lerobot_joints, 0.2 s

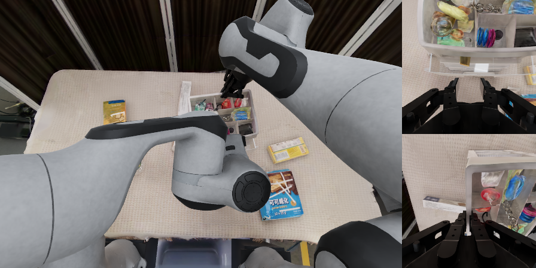R joints 10 6 0 -120 25 124 30, 540 -79 239, -5 35 -93, -98 -19 -1, 5. L joints 81 16 -131 -149 53 138 -149, 325 -75 187, 40 7 -91, 20 -98 1, 38. Camera 146 -14 849, 37 1 -93, 5 -100 1
{"right_j1.pos": 10.1, "right_j2.pos": 6.1, "right_j3.pos": 0.4, "right_j4.pos": -120.0, "right_j5.pos": 25.3, "right_j6.pos": 123.8, "right_j7.pos": 29.9, "right_grip.pos": 6, "left_j1.pos": 80.8, "left_j2.pos": 15.6, "left_j3.pos": -131.5, "left_j4.pos": -149.1, "left_j5.pos": 53.4, "left_j6.pos": 138.0, "left_j7.pos": -148.7, "left_grip.pos": 44}

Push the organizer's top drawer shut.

{"right_j1.pos": 10.3, "right_j2.pos": 5.9, "right_j3.pos": 0.3, "right_j4.pos": -121.6, "right_j5.pos": 24.8, "right_j6.pos": 125.3, "right_j7.pos": 31.4, "right_grip.pos": 0, "left_j1.pos": 81.8, "left_j2.pos": 10.1, "left_j3.pos": -130.1, "left_j4.pos": -147.3, "left_j5.pos": 57.2, "left_j6.pos": 141.3, "left_j7.pos": -150.4, "left_grip.pos": 44}
